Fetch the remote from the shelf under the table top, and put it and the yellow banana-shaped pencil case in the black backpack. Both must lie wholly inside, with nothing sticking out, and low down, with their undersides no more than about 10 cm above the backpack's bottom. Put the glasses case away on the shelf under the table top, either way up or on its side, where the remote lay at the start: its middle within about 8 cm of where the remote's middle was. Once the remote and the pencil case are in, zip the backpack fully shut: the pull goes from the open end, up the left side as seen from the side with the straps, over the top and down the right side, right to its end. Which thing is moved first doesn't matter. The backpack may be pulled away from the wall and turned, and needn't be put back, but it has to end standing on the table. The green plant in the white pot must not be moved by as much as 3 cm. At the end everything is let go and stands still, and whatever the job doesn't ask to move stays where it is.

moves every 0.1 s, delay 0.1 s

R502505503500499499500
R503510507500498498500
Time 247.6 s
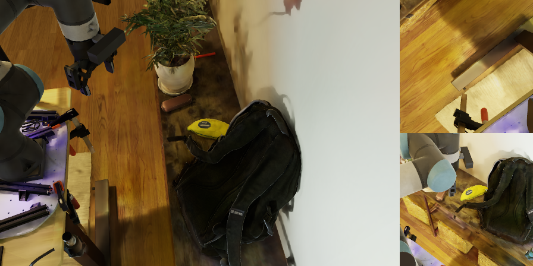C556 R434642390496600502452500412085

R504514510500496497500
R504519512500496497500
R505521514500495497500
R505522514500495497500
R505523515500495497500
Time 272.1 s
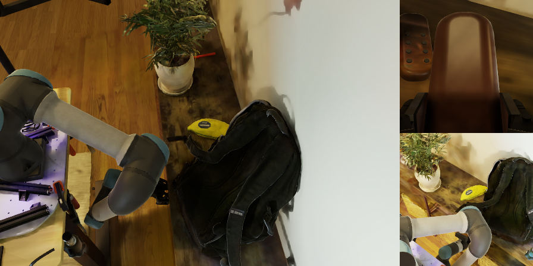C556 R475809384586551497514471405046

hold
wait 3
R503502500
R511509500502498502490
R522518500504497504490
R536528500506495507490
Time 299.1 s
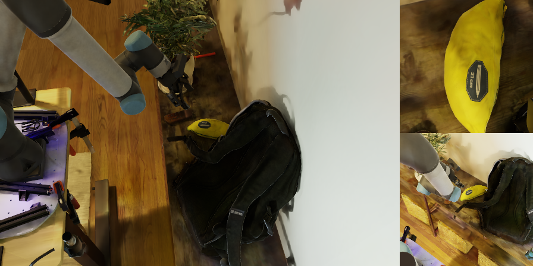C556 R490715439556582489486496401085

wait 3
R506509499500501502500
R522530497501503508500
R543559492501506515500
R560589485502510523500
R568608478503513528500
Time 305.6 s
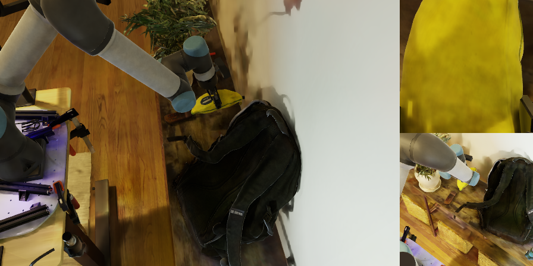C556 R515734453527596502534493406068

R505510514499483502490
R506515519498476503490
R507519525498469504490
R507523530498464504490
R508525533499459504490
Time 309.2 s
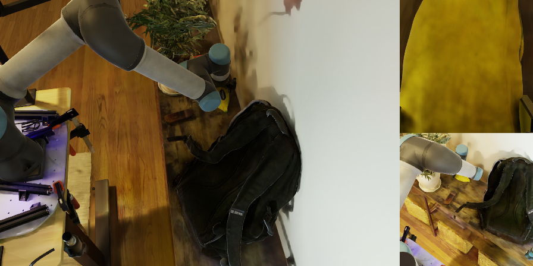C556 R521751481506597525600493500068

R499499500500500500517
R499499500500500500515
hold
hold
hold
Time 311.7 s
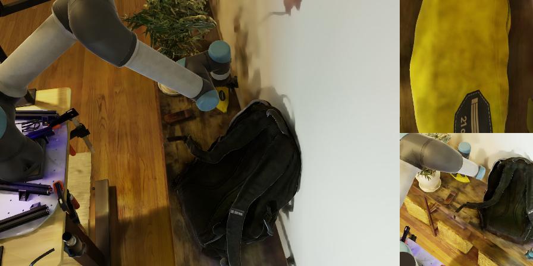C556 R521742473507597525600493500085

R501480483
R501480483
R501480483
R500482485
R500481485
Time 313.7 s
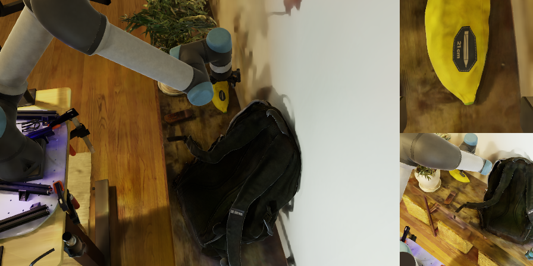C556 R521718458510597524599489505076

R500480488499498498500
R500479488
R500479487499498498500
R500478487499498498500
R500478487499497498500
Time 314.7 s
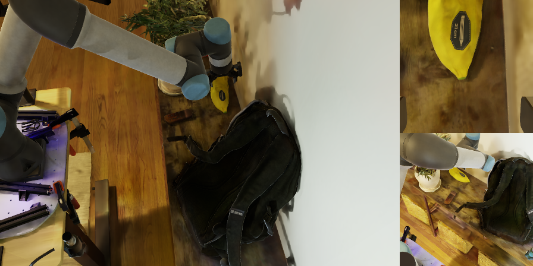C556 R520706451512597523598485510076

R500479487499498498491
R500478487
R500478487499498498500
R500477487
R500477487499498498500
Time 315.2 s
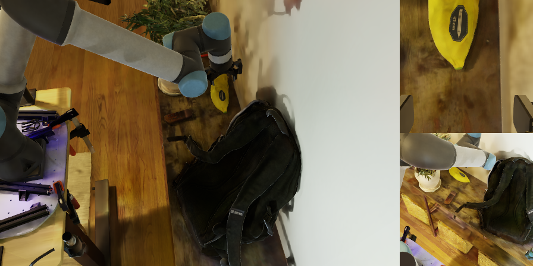C556 R520700448514597522598483512067

R499480488
R499480488499498498495
R499480487499498498495
R500479487498498498495
R500478487498498498490
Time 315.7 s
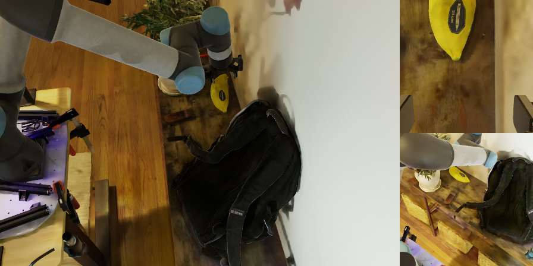C556 R520693445516596521597481514063

R500478487499498498500
R500477487499498498500
R499477487
R499480488499498499504
R499480488499498499500
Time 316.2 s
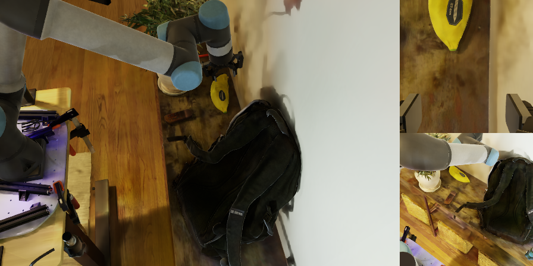C556 R520686441517596521597479516057

R500480487499498499500
R500479487499498498500
R500478487499498498496
R501477487499498498500
R500477487499498498500
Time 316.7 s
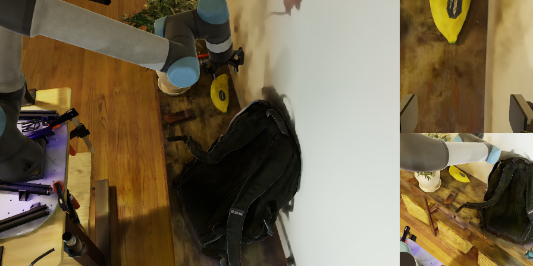C556 R520681438518596520596478518062

R500477487499497498490
R500479488499498498500
R501478488499498498500
R501478488499498498500
R501477487499498498500
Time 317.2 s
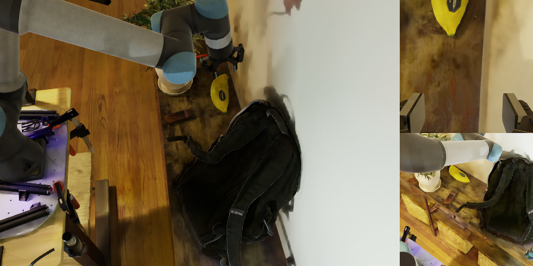C556 R519675435519596520595477521052

R502476487499498497500
R502475487499498497500
R502475487499498497500
R502474487499498497500
R502477488499498498500
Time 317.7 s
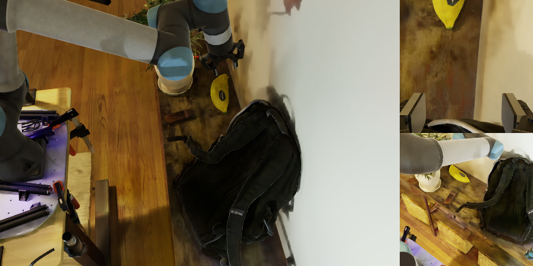C556 R519669432521596519594475523052

R502482491
R502487494
R502491496
R502494497
R502495498
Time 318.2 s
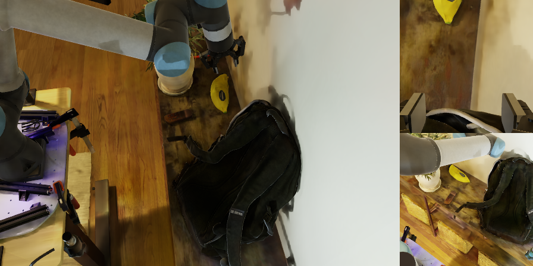C556 R519665429521596519594475524052

R502497499
hold
hold
hold
hold
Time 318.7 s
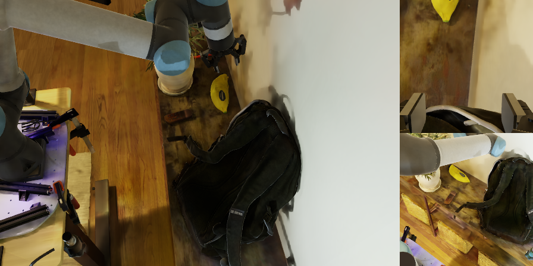C556 R520664429522596519593474524052

R499502500
R499502500
R499502500
R499502500
R499502500
R499502500
R507499490500499499500
R527490463499496497500
R551479424498493494500
R572467384496489491500
R562471398496491492500
R564467378495490490500
R545475409496493493500
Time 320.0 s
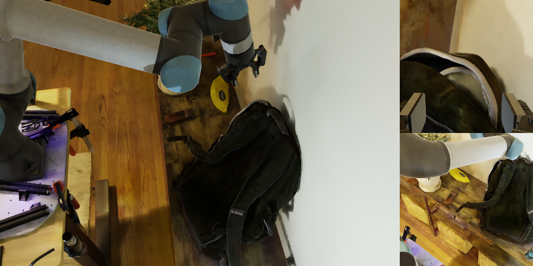C556 R535657404527595518589468532052

R542474402496492492500
R533478415496493494500
R524483436497495495500
R515489458498496497500
R509494477
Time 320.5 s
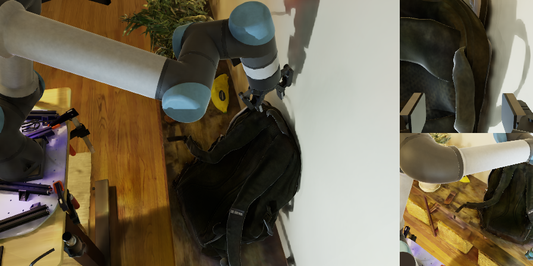C556 R545651380532593516585464539052

R505497489
R503498495
R503499497
R502499499
hold
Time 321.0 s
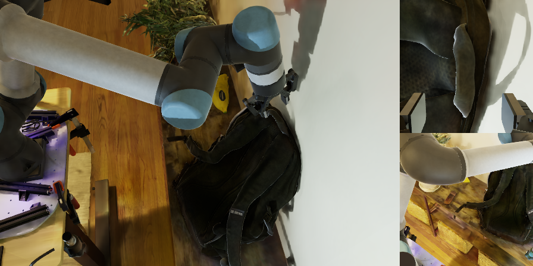C556 R547650376533593516584464541052

hold
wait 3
R506517503
R517548509
R522564512
R519558511
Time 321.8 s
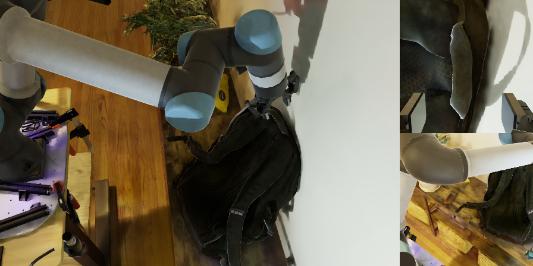C556 R549653377533593516584463541052

R512543508
R506527505
R502515503
R500509502
R499506501
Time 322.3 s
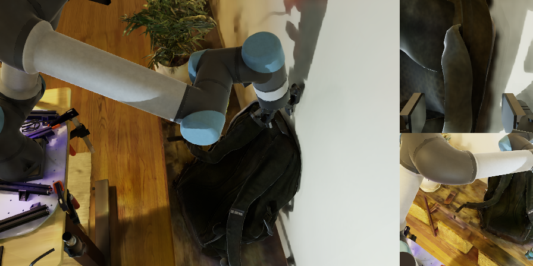C556 R553665379533593516583463541052

R498504501
R499502500
R499501500
hold
R500499500500500500460
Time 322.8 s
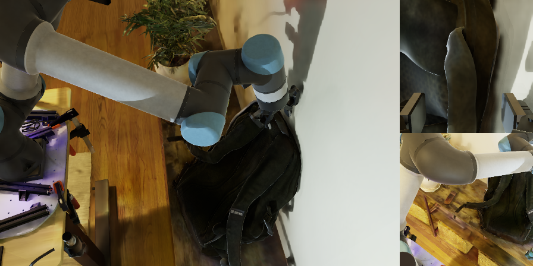C556 R553666379533593516584464541052

R500499500500500500460
R500499500500500500460
hold
R500499500500500500461
R500499500500500500477
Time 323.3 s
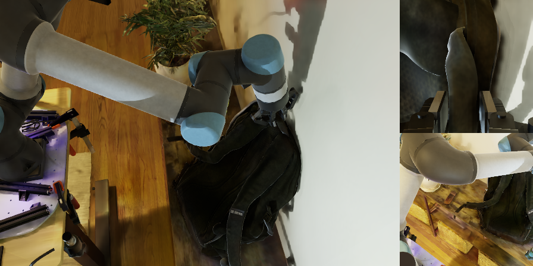C556 R553666379533593516584464541020

R500499500500500500482
R500499500500500500482
R500499500500500500482
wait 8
R497494499
R493489498
R490484498
R487480497
R486478497
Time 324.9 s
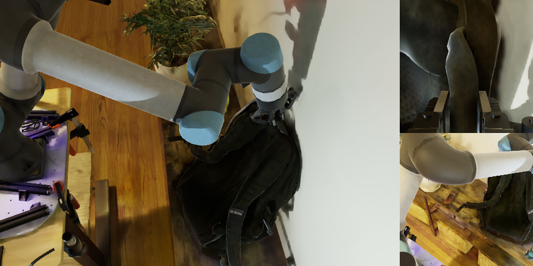C556 R551665379532593516584464541017

R486476496
R486475496
R487476496
R487475496
R487475496
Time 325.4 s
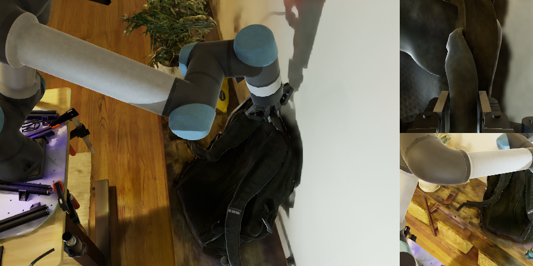C556 R547660378531594516584465541017

R486474496
R486474496
R486474497
R486474497
R485475496500500498485
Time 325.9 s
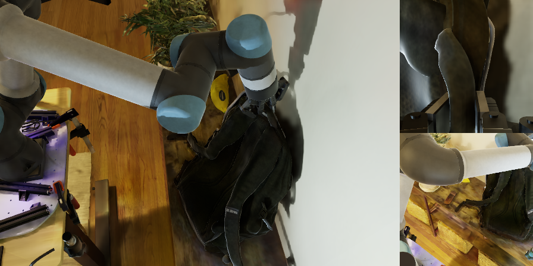C556 R543654377532594516584465541012

R486476496500500499490
R486476496500500499494
R486476496500500499494
R486475496500500499494
R485475496
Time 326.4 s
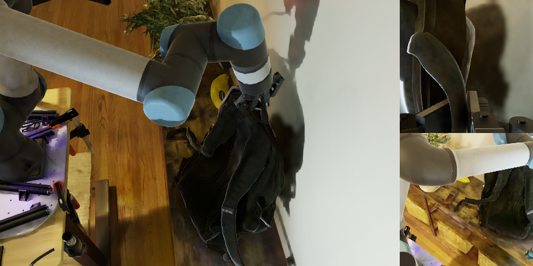C556 R539648376531594516584465541006

R485475496
R485475496
R485475496
R486476497
R485476497
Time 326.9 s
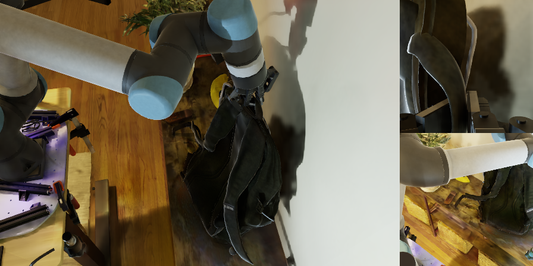C556 R534643375531594516584465541006

R485476496
R485475496
R484475496
R484475496
R484475495
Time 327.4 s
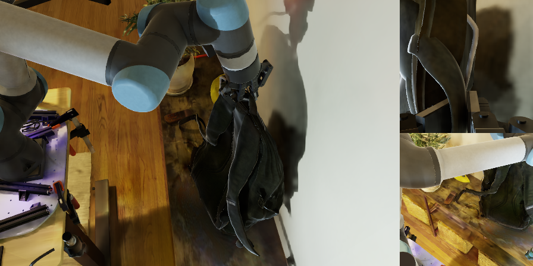C556 R529637374531594516584465541006

R484475495
R485476496
R484478495500499498494
R483479494500498498494
R482480493500497498494
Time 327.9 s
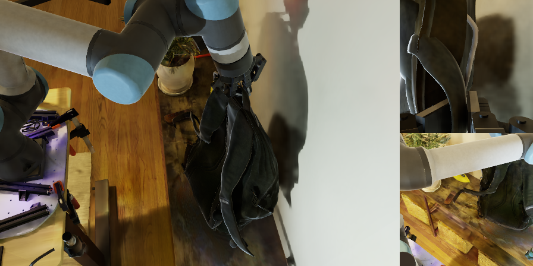C556 R525632373531594516584465541006

R481480492500497498494
R481481491500497498494
R480481491500497498494
R480481491500497498494
R481482492500497498494
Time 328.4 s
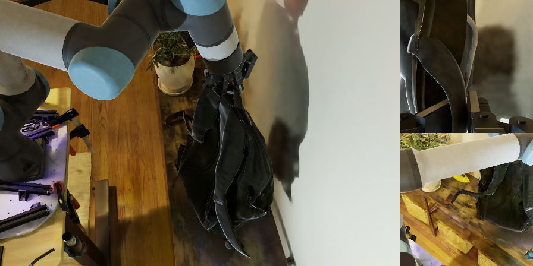C556 R519628371531593517583465543006

R481484491500496498494
R481486490500495499494
R480488489500495499494
R479489488499494499494
R479490488499494498494
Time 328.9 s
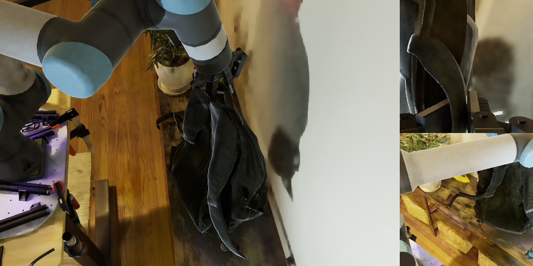C556 R513625368530593519581464546006

R479490488499494498494
R479491488500494498494
R480491488500494498494
R480492488500494498494
R480493488500494499494
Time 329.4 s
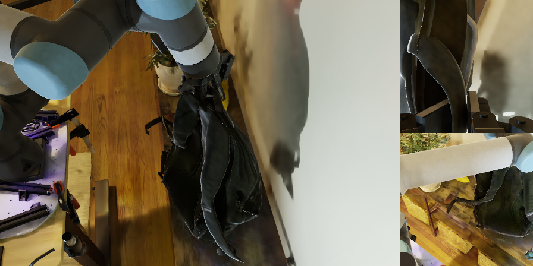C556 R507623364529593521578464552006

R480493487500494499494
R479494487500493499494
R479494487500493498494
R479494487500493498494
R479494486500493498494
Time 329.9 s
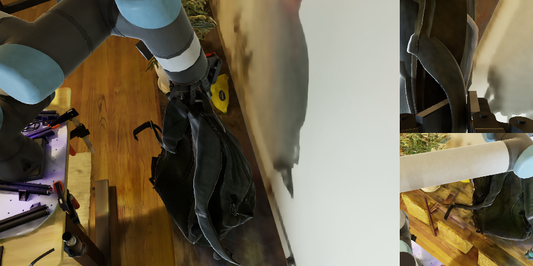C556 R501623361528593523574464556006

R480495487500493498494
R480495487499493499494
R480495487499493499494
R480495487499493499494
R480495487500493499494
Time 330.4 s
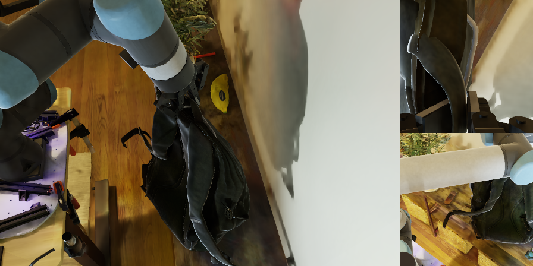C556 R494623356526593525570464562006

R479495487500493498494
R479495487500493498494
R479495487500493498494
R480495487500494498494
R480495487500494499494
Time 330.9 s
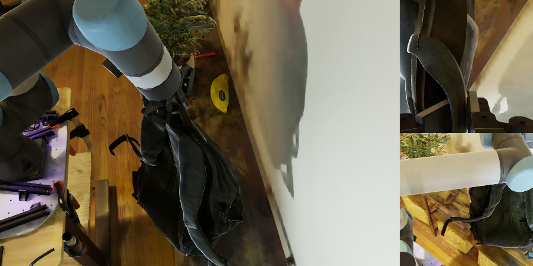C556 R488622353524593527565464567006

R480496487500494499494
R480496487499493499494
R480496487499493499494
R480496487499493498494
R479496487499493498494
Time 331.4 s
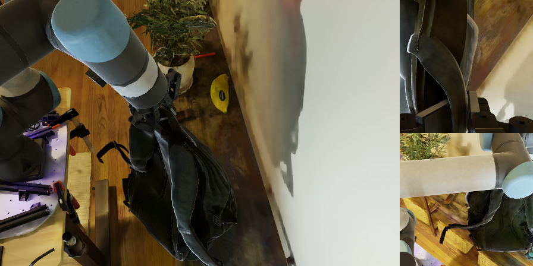C556 R482622349522593529560464571006

R479496486500493498494
R480496487500493499494
R481500488500494499494
R482504489500494499494
R483508490499494499494
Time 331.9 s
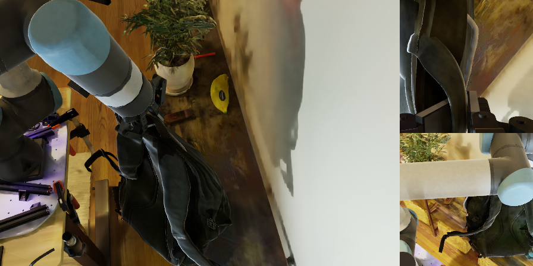C556 R476622345520593530555464575006

R483510490499494499494
R484512491499493499494
R484512491499494499494
R490514495500495499494
R495516499500497499494
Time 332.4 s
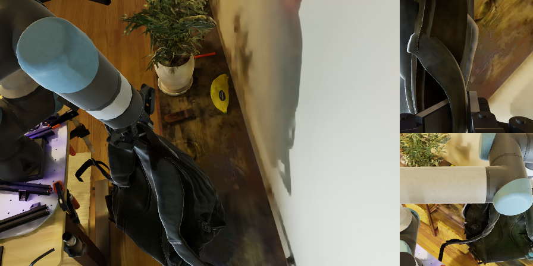C556 R471626343518593531550464578006

R500517503
R504518506
R506519507
R507520508
R507516507
